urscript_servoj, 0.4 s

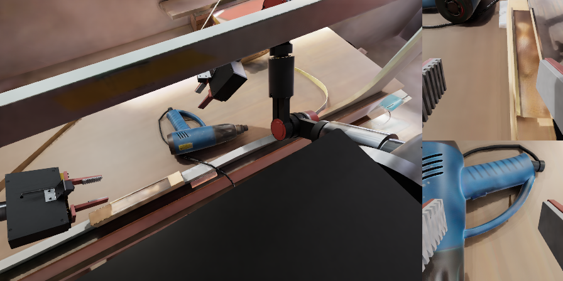R joints 141 -90 -78 -90 33 129 -56, 477 -206 150, 19 54 -82, 94 -33 0, 55. L joints -98 -82 106 -131 -65 98 39, 360 144 125, -1 -84 -54, -100 1 1, 55. Torso joints 534. Base. Head -29 60. Camera 101 -29 613, 43 -24 -87, -50 -87 -1
servoj([2.4615, -1.5650, -1.3562, -1.5759, 0.5712, 2.2483, -0.9760]) # right
rq_move(55) # right
servoj([-1.7166, -1.4298, 1.8455, -2.2813, -1.1372, 1.7170, 0.6890]) # left
rq_move(56) # left
set_torso([0.534])
set_base([0.000, 0.000, 0.0000])
set_head([-0.5138, 1.0502])

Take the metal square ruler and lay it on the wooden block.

rq_move(54) # left
set_base([0.001, 0.019, 0.0000])
set_head([-0.5122, 1.0489])
